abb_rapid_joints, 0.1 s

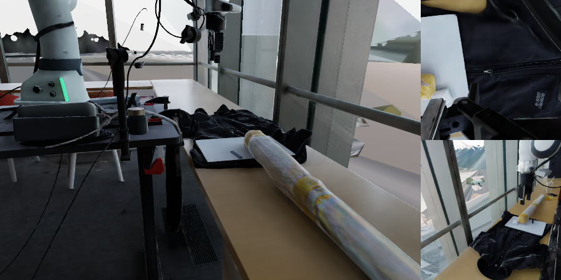R joints -2 7 3 -132 2 139 3, 521 14 296, -2 4 -100, 7 100 3, 88. Camera 243 -1041 357, 23 92 -32, 97 -24 1
MoveAbsJ [-1.8,6.9,2.8,-131.8,2.2,139.3,3.0], vmax, fine, tool0;
g_MoveTo 87.7;

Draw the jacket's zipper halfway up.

MoveAbsJ [-3.8,22.7,1.2,-121.2,0.3,145.2,-2.3], vmax, fine, tool0;
